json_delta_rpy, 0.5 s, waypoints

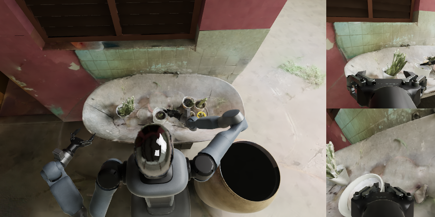R 557 -71 98, 61 71 -35, 56 -70 -45, 15. L 305 436 319, 88 -40 -26, -42 -91 -3, 103. Camera -142 -18 1338, 50 -3 -87, -5 -100 0

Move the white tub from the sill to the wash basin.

{"right": {"position": {"x": 1.4, "y": 0.9, "z": 0.2}, "rotation": {"roll": -0.4, "pitch": -0.1, "yaw": 0.3}, "grip": 0.00}, "left": {"grip": 0.97}}
